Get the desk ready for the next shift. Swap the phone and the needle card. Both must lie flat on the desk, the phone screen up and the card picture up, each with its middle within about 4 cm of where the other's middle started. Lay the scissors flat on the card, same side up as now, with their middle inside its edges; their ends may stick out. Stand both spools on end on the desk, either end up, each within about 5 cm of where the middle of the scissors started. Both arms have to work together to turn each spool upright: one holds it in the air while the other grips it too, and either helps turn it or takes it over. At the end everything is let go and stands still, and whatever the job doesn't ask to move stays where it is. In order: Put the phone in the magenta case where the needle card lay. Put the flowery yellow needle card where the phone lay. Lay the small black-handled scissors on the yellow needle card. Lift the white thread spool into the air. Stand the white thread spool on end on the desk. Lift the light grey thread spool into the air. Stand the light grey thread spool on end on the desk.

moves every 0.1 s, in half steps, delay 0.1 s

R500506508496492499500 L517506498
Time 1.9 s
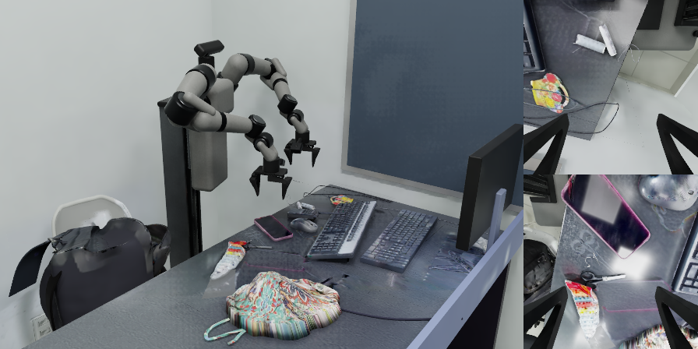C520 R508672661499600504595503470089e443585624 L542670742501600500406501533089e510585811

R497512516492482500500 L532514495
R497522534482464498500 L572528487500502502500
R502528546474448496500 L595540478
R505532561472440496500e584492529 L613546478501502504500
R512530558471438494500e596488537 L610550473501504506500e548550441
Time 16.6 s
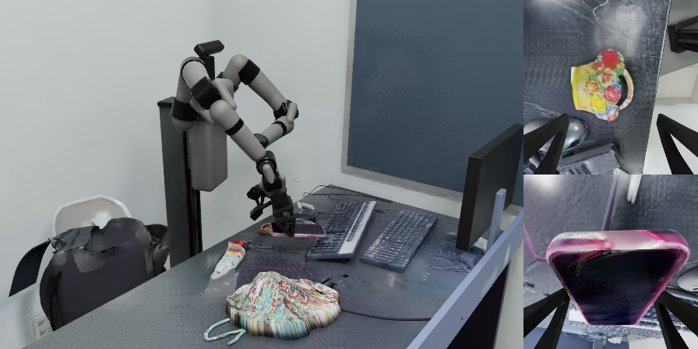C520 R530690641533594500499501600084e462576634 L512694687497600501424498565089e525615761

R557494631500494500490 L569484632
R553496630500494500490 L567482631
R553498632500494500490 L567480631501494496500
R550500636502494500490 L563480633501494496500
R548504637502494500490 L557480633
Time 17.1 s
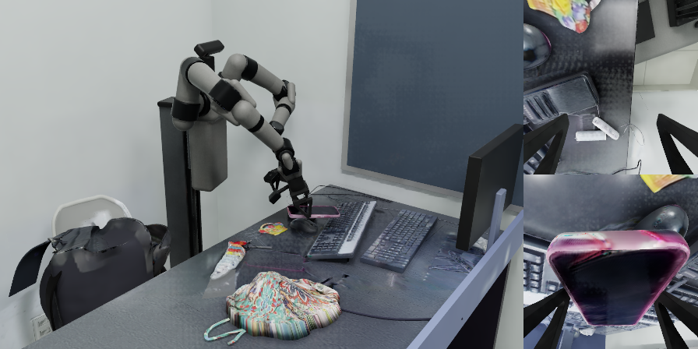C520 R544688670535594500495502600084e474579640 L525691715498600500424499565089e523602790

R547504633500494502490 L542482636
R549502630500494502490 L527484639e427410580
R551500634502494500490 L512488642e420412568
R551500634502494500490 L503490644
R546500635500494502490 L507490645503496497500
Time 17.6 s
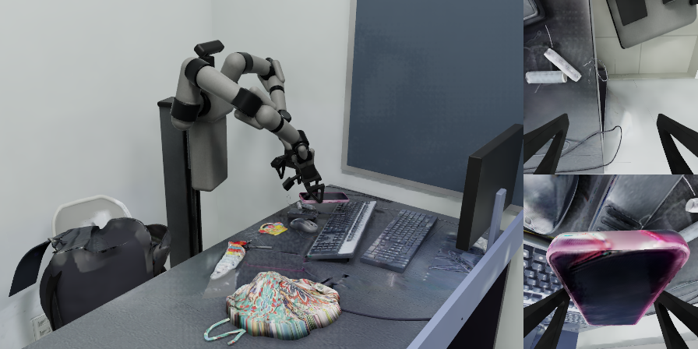C520 R557688702535594502490501599084e490587653 L531688748498600499424499565089e506582811

R546500637500494502490 L507492647503496497500
R547500641502494500490 L505492626502496498500
R545500639502494500490 L504492603
R531510613502494500490 L502494558
R523518591 L499496522
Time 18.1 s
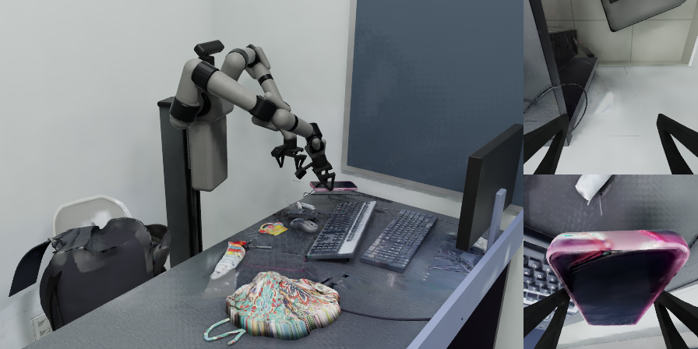C520 R571689736534594504486501599084e502597676 L532687780499600501423499563089e489570819

R508534549 L502496502
R502544521
R496550509
R494552507
R494548511
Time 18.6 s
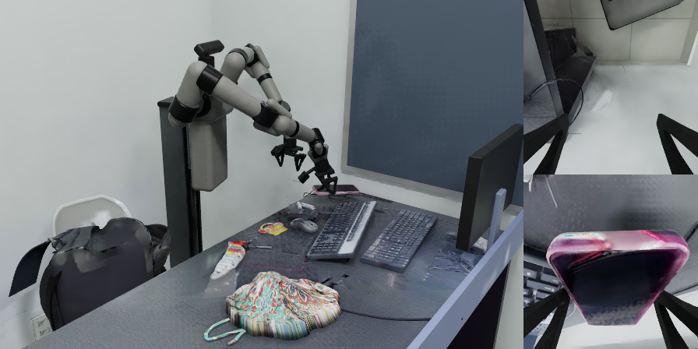C520 R573699740534594504486501599084e503605688 L532687779500600500423499563089e488569820

R494546511
R494534509
R494524509
R496510509
R498502510
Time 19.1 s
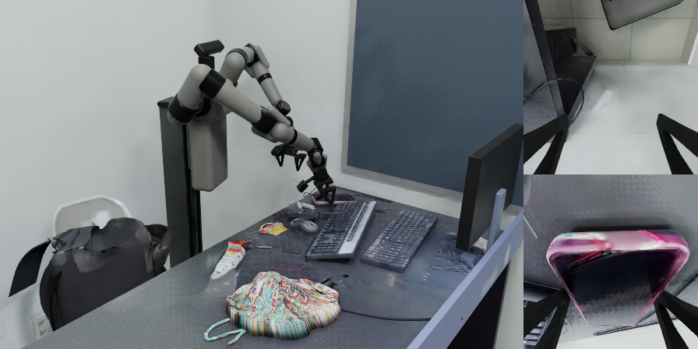C520 R572707741533594504486501599084e502610692 L532687779500600500423499563089e487569820

R499500506
R498500508
R497500503
R497500503
hold
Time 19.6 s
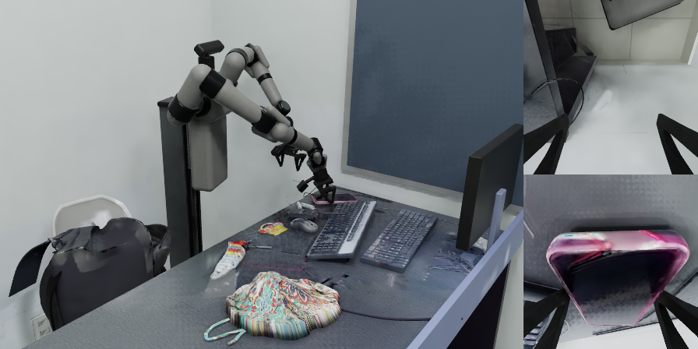C520 R572707742533594504485500599083e502610692 L532687779500600500423499563089e487569820

hold
hold
R502500502500496500490
R503500505500494500490
R504502509500494502490
R501502513500494502490
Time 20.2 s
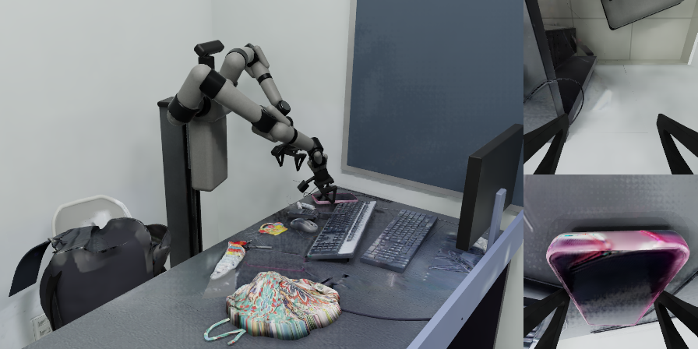C520 R573707741534594504482502598083e502610693 L532687779500600500423499563089e487569820

R499504514
R498504510
R499504506e499510496
hold
R496504499
